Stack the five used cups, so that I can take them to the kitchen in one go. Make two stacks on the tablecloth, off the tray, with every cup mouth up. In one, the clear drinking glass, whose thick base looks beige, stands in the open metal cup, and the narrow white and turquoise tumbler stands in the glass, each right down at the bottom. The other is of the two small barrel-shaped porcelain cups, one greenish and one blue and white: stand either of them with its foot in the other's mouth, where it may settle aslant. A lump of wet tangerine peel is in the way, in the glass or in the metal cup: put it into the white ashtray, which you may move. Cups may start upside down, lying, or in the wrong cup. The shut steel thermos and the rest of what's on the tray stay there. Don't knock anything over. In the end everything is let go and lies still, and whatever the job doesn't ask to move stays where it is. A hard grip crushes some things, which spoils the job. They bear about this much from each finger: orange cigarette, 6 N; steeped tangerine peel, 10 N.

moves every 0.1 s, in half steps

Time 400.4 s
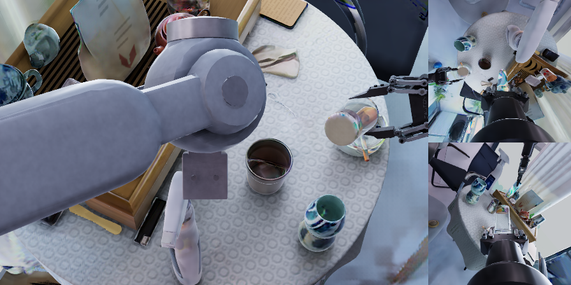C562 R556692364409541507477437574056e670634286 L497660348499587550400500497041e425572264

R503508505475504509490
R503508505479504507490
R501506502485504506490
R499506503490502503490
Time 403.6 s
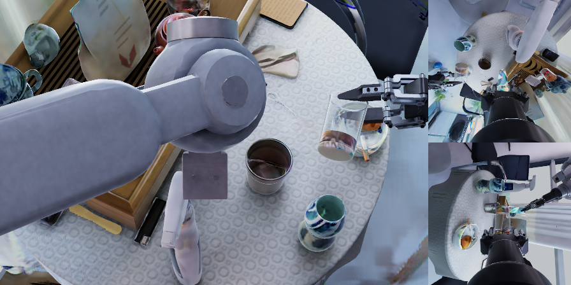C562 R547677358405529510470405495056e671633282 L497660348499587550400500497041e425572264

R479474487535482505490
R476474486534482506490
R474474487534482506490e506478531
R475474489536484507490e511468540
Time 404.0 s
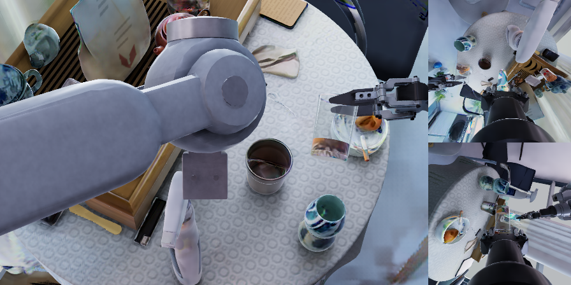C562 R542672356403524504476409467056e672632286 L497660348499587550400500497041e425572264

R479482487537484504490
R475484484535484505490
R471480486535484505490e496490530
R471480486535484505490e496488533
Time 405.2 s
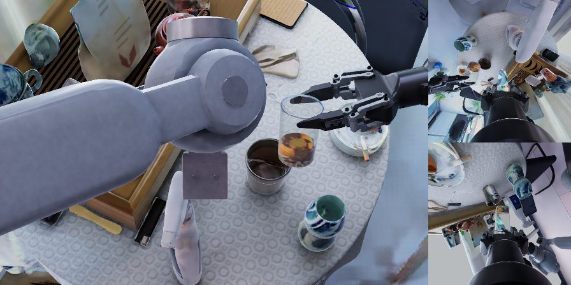C562 R527663347403519485507462408056e666632298 L497660348499587550400500497041e425572264

R475490489537484504490
R474498487535484505490
R473498485536482507490
R476512486533484504490
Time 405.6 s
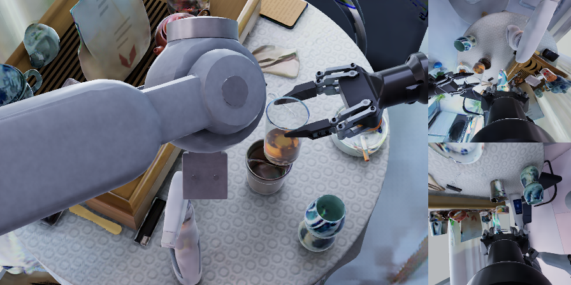C562 R522664345405521478519487403056e662635302 L497660348499587550400500497041e425572264

R481520490528486505490
R486540492518490503490
R491556496510494501490
R496562498
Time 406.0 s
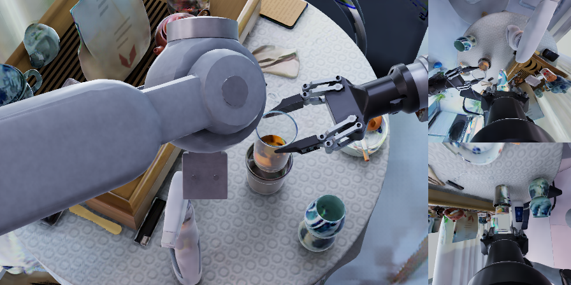C562 R520672344406522475526500403056e658639303 L497660348499587550400500497041e425572264

R498556501
R500548500
R499532498
R499526498
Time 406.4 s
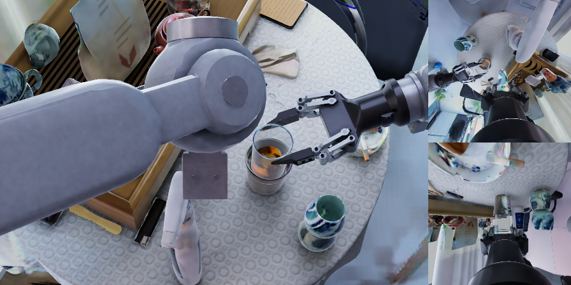C562 R520681344406523475525500403056e656641303 L497660348499587550400500497041e425572264

R500522500
R501524497
R501518497
R499514498
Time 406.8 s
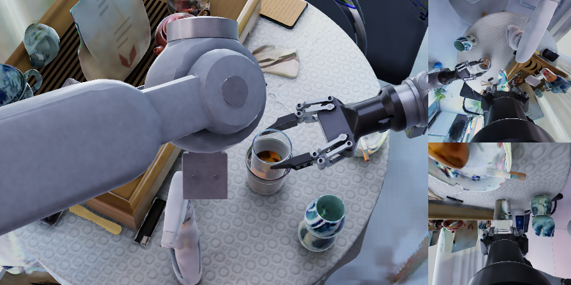C562 R520685344406523475525500403056e654643302 L497660348499587550400500497041e425572264

R499512498
R499508498
R499508498
R499510498
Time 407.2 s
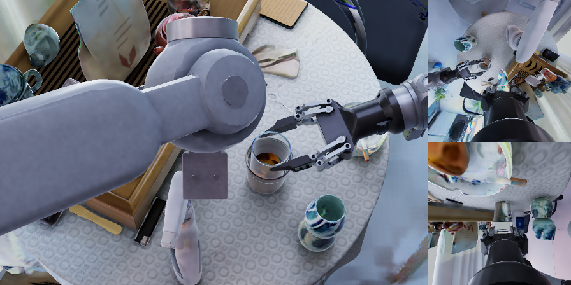C562 R520687344406523475525499403056e654643302 L497660348499587550400500497041e425572264

R501510497
R501506497
R498502497
hold
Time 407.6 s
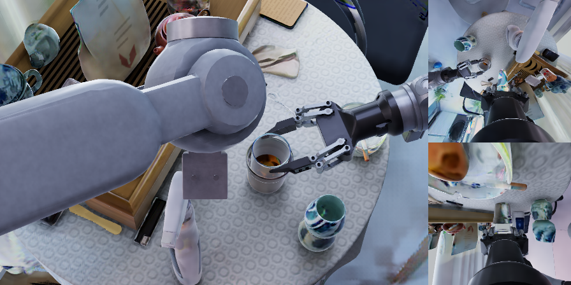C562 R520688344406523475525500403056e653644302 L497660348499587550400500497041e425572264

Re503492505
Re505492504
hold
hold
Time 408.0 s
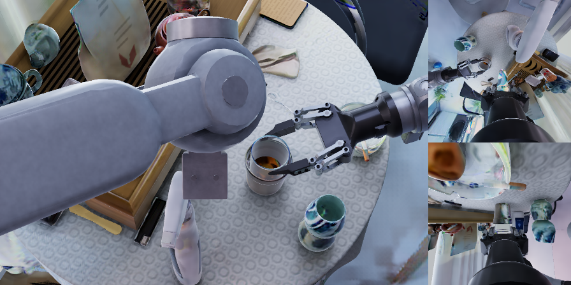C562 R519688343406522475526499403056e653643303 L497660348499587550400500497041e425572264

hold
R501498502501502502518
R501500502501500502518
R501500497500500500516
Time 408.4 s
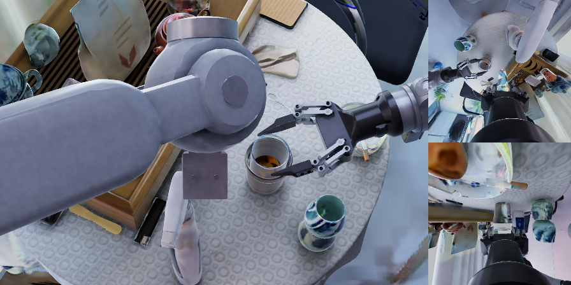C562 R520687344406522475525500403070e654643303 L497660348499587550400500497041e425572264

R502504499499500498506
R501502497
hold
hold
R507498500 L506500499
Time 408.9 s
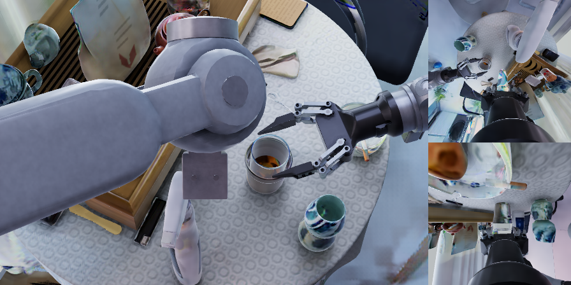C562 R520687344406522475525500403073e654642303 L497660348499587550400500497041e425572264

R515494503 L512500497
R538482510 L532498495
R556470517 L543498491
R540480514 L533500493
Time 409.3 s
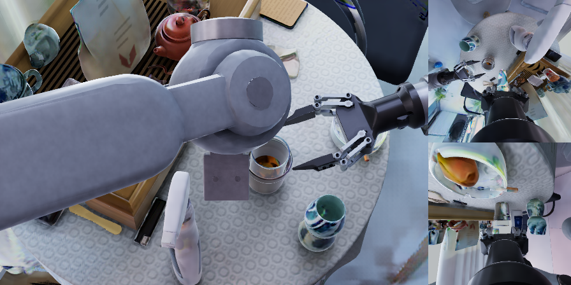C562 R528684346406522475525500403073e659638302 L502660348499587550400500497041e427572269

R541480511 L528500493
R553474511 L534500494
R568470521 L543498491
R561472518 L541498490
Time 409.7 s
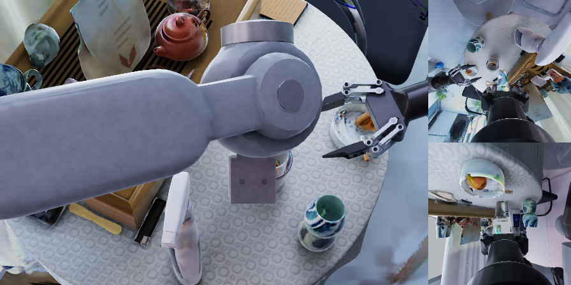C562 R538679348406522475525499403073e664633301 L508659347498587550400500497041e430572274

R555478515 L537498492e518508531
R546482515 L531500494e515506526
R539488512 L527500494
R526492508 L518500495
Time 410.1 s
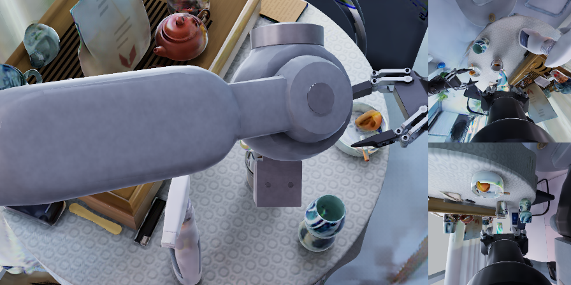C562 R547676351406522475526500403073e668628300 L514659346499587550400500497041e433572279

R519494505 L519500496
R517492506 L522500494
R517494509 L522500494
R513494506 L518500495e517482518
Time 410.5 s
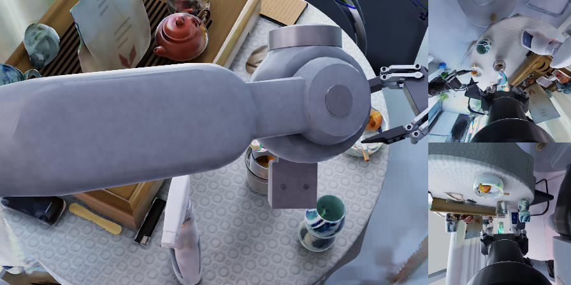C562 R550674351406522475526500403073e670626300 L517659346499587550400500497041e435572282

R512496505 L516500496e516478516
R509496504 L511500496
R504498502 L511502496
L511502496
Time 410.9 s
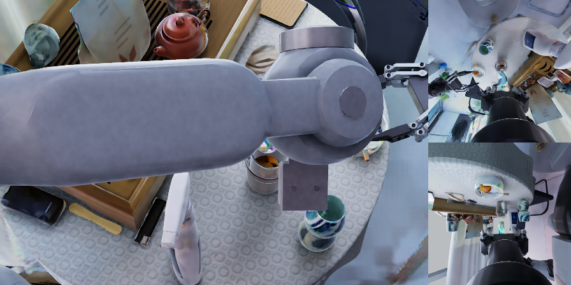C562 R551674352406522475526500403073e670625300 L520659345499587550400500497041e437569284

L511500496
L510500497e512480509
L506502499e510482506
hold
